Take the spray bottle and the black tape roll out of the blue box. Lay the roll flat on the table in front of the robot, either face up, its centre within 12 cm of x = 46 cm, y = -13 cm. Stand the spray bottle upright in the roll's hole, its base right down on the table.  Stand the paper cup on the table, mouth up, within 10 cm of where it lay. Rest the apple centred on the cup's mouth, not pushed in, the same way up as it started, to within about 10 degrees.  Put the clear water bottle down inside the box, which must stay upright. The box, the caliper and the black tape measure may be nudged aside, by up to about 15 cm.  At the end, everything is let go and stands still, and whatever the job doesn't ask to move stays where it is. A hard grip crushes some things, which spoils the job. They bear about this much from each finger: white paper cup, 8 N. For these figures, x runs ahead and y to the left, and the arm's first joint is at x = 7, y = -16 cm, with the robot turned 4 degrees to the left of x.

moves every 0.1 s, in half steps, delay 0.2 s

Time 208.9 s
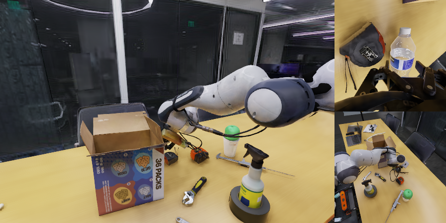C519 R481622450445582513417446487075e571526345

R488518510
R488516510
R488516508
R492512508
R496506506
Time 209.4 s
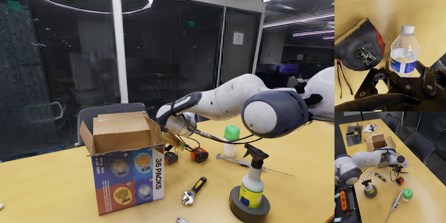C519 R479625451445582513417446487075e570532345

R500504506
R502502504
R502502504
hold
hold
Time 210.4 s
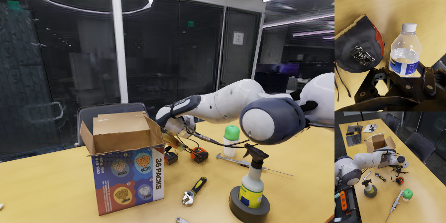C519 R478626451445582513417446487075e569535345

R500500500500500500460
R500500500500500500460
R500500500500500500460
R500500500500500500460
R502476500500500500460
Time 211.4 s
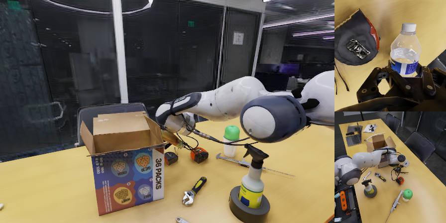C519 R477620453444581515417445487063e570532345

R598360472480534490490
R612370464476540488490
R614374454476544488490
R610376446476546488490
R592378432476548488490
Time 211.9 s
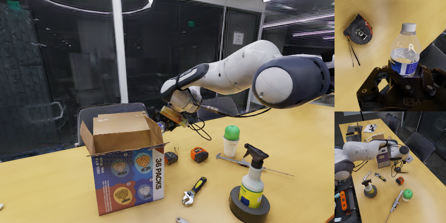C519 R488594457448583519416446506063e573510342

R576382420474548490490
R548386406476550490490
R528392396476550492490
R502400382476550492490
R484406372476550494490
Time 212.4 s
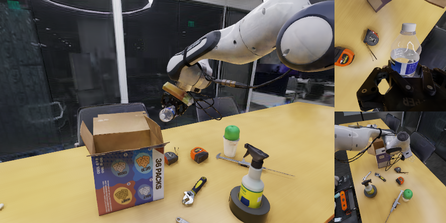C519 R500572453459588522419453535063e576491332

R468412366476550494490
R458414364478548494490
R452416364478548494490
R450418366478548494490
R448416372478548494490
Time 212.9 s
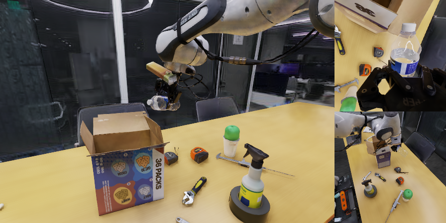C519 R493551432472594521435465568063e574478317

R446414378480548494490
R448426394482544496490
R450440408484538496490
R456454420486534496490
R452472426486534496490
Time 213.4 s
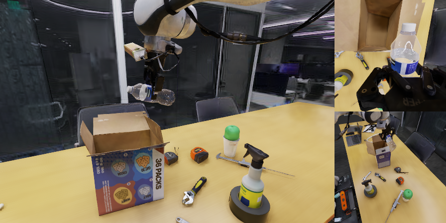C519 R482536410482597516459478588063e572475308

R444486428486536494490
R444498436488530494490
R438516438488530496490
R436528440488530496490
R436532442486530498490
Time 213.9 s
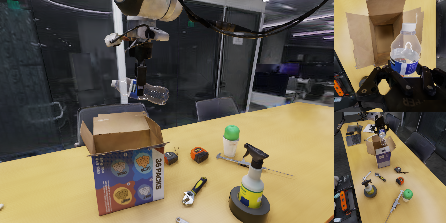C519 R474531395489599511480487597063e568477306

R448524458488520500490
R452522462488514502490
R454520464488512504490
R456518462488512506490
R456516462488510506490
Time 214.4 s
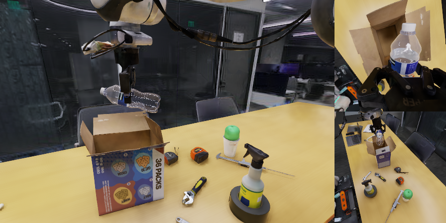C519 R467536388495600508497492600063e561483307

R460514462488508506490
R462512464488506506490
R464510466490504506490
R466510468490504506490
R466510468490502508490
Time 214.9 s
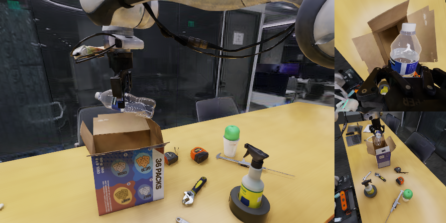C519 R463539385497600506505494600063e558486307

R468510468488502508490
R472506472490500508490
R476502474490498508490
R478500476490498508490
R478498476490498508490
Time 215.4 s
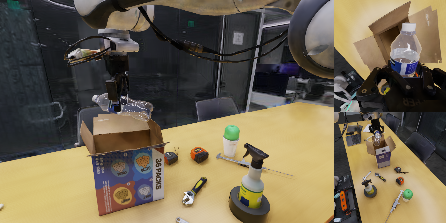C519 R461541383498600505509495599063e557488308

R480498478490496508490
R480500478490496508490
R484500484492496506490
R490500492496496504490
R496500498
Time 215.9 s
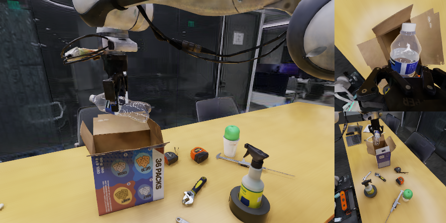C519 R459541381496600503509497600063e556489308

hold
hold
hold
hold
hold
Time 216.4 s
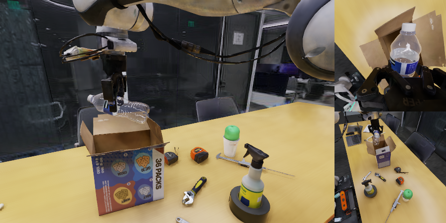C519 R459541380495600501508499600063e556489308

hold
R502530504
R504560510
R504560510
R506576508500500500490
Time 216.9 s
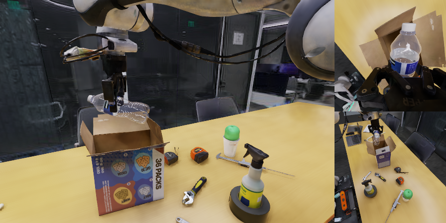C519 R459542381495600501507499600063e556489308

R504584506
R504578504
R504586504
R504590504
R504584502
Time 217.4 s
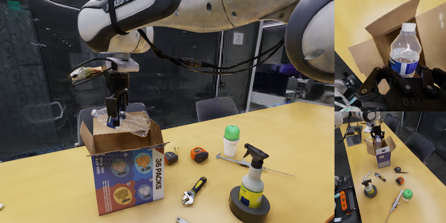C519 R459556383495600501507499600063e556490308

R504590502500496502490
R502592504500494502490
R502584504500492502490
R504588506500490502490
R502590508500488502490
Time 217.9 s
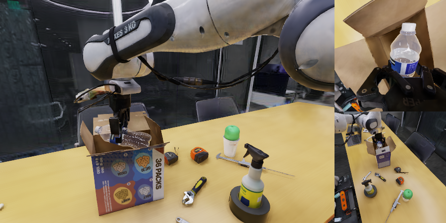C519 R459572384495600500505500600063e554492308

R502584508500488502490
R502588508502486502490
R502590508502486502490
R502584506502486502490
R502588506500486502490
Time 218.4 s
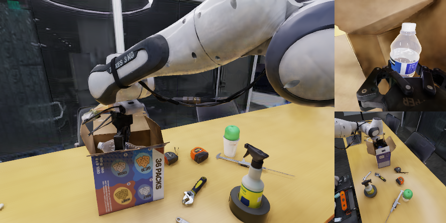C519 R459588386495600500498500600063e552497311

R500588508500484502490
R500574508502488502490
R500568508502488502490
R498560506502490502490
R496552504502490502490
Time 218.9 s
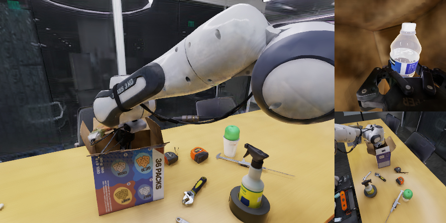C519 R459604387495600499489500599063e550503313

R494540504502492502490
R494532506502492502490
R492526506502494502490
R492524506502494502490
R492524506502494502490
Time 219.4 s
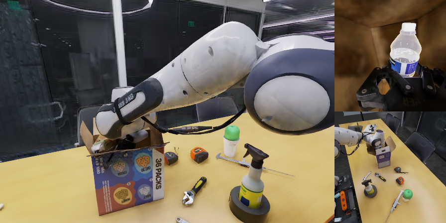C519 R460613388495600499485500599063e548507315

R494524506502494502490
R494524506
R494526506
R494522504
R494514504
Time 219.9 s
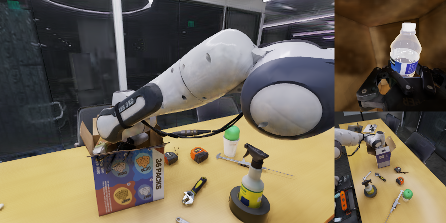C519 R460616388495600498483501598063e548510316

R494508504
R494502504
R494502504
R494502502
R496504502
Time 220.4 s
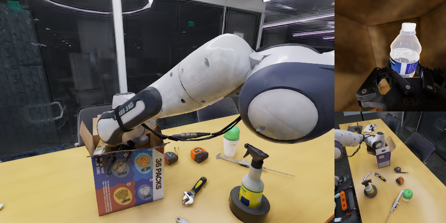C519 R460618389495600499482500598063e548511316

R498504500
hold
hold
hold
hold
